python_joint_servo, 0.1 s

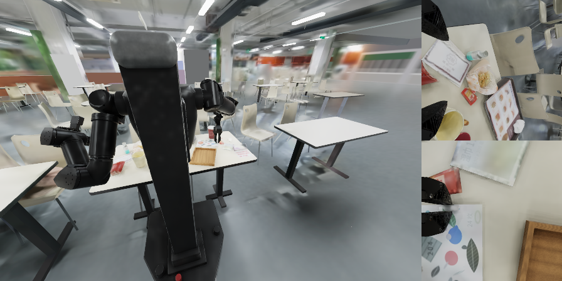R joints -60 -42 62 -43 79 -72 30, 454 -416 15, 0 0 -100, 22 98 0, 9. L joints 33 8 60 -141 1 44 -76, 268 443 242, 75 -30 -58, -39 -92 -2, 92. Camera -675 -53 708, 84 -22 -49, -25 -97 0
right.servo_j([-1.049, -0.737, 1.078, -0.743, 1.371, -1.249, 0.526])
right.gripper.move(0.009)
left.servo_j([0.580, 0.132, 1.055, -2.462, 0.010, 0.773, -1.330])
left.gripper.move(0.092)

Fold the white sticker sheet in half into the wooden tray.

right.servo_j([-1.038, -0.746, 1.072, -0.772, 1.358, -1.244, 0.537])
right.gripper.move(0.000)
